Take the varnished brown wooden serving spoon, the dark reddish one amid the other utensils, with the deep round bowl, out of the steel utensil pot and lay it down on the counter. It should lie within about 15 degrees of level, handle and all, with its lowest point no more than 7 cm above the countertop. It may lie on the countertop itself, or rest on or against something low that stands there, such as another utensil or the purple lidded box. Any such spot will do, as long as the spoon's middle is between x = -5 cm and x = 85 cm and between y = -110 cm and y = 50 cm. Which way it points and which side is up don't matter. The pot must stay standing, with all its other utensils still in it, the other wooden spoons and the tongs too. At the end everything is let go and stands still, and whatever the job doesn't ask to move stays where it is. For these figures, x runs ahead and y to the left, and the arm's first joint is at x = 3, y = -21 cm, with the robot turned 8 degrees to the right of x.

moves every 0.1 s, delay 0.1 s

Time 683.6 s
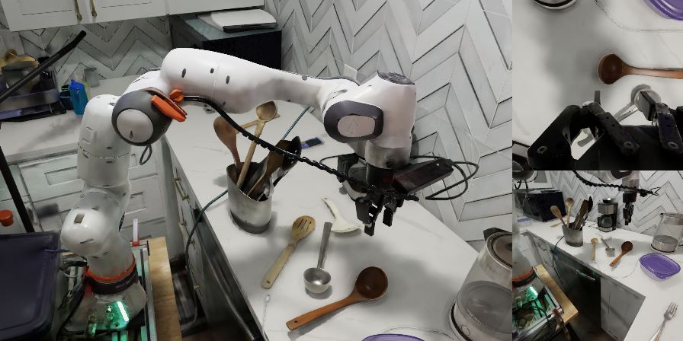C533 R567662435503599490417497444050e444591451

R488499501
R489498500
R492498500
R494497500
R496498500
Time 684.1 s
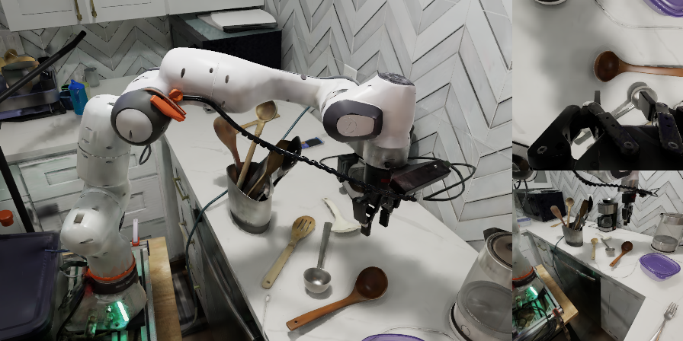C533 R565662435501599490417495444050e444591451

R498499500
hold
hold
hold
hold
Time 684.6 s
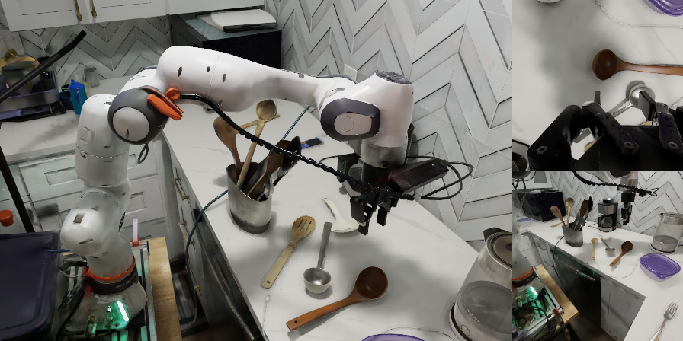C533 R563662435501599490418495443050e443590451

hold
R502500500
R502500500
R502500500
R502500500
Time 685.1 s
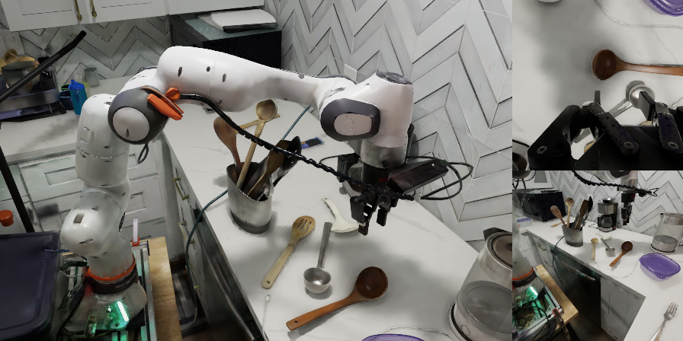C533 R563662435501599490418495443050e443590451

R502500500
R502500500
R502500500
R502500500
R502500500
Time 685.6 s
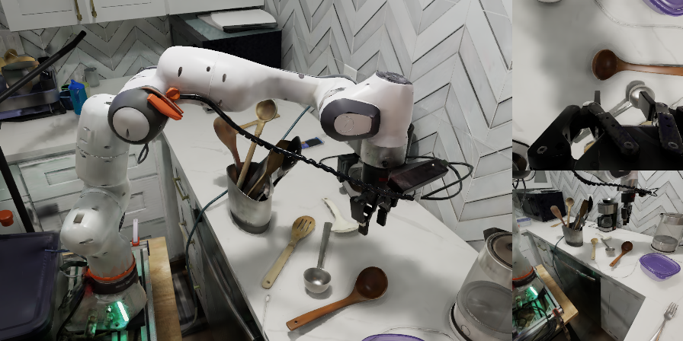C533 R563662435501599490418495443050e443590451

R502500500
R502500500
R502500500
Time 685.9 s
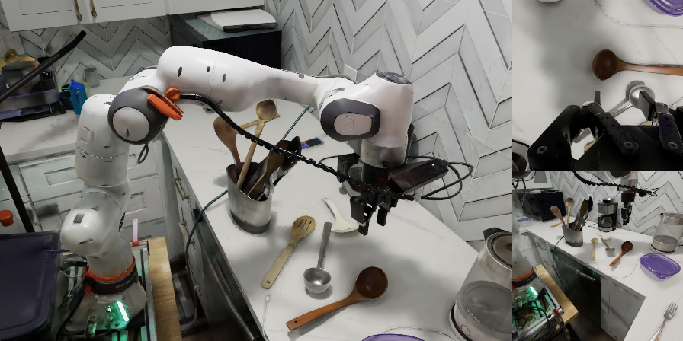C533 R563662435501599490418495443050e443590451

R502500500
R502500500
R502500500
R502500500
R502500500
done
